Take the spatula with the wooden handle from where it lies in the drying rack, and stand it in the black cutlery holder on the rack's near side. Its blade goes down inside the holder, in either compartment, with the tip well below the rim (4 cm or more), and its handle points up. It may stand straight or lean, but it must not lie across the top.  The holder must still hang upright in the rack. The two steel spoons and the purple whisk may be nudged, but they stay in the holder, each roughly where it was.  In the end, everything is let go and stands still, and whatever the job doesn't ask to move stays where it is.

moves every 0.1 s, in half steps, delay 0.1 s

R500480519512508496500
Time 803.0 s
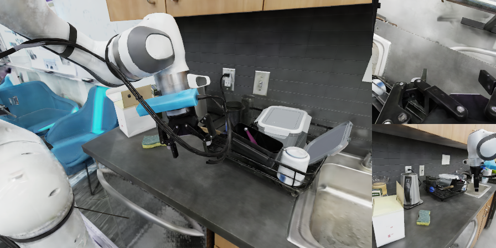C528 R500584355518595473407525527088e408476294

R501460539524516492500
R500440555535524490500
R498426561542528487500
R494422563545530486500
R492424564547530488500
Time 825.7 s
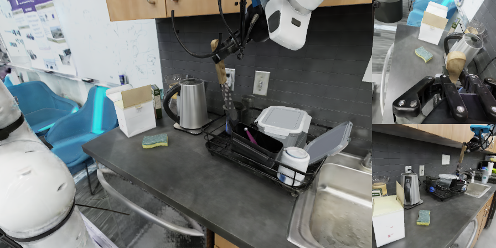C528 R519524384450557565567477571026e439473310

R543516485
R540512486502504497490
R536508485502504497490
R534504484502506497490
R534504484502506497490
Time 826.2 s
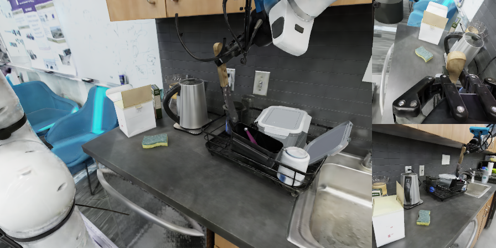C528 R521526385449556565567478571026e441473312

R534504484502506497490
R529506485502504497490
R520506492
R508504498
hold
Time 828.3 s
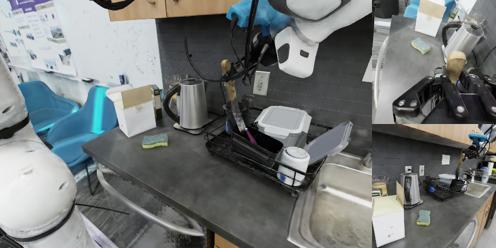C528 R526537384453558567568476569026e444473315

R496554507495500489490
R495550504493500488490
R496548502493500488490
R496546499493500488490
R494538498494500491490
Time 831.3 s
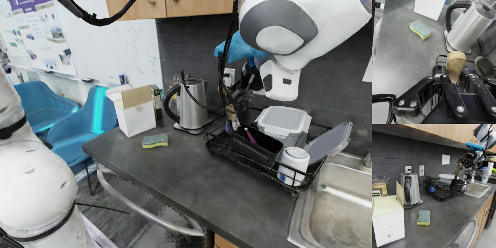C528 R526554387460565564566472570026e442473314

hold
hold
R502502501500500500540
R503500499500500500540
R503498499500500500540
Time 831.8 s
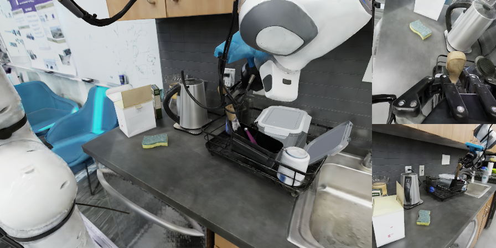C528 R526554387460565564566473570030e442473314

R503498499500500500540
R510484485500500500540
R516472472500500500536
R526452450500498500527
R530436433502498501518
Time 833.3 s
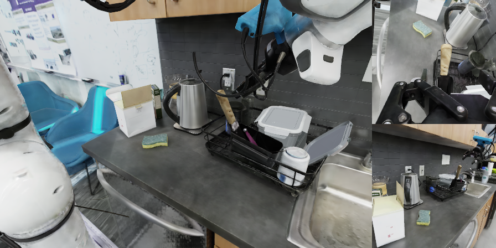C528 R533541373460565564567473569088e443473314

hold
hold
hold
hold
hold
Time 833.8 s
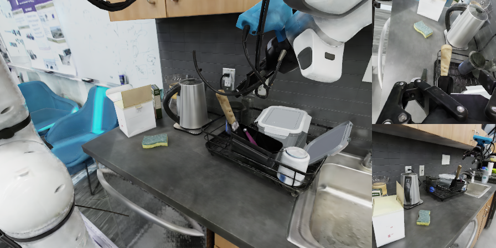C528 R533541373460566564566473570088e444473314

hold
hold
hold
hold
hold
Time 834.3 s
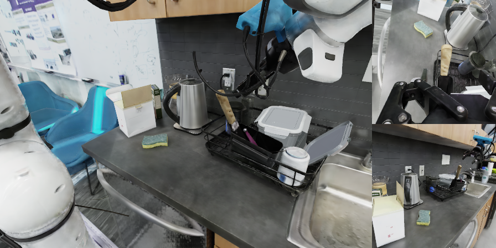C528 R533541373460566564566472570088e444473314

hold
hold
hold
hold
hold
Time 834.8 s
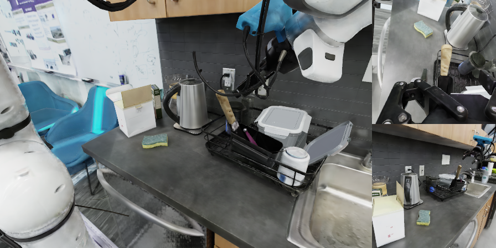C528 R533541373460566564566472570088e444473314

done
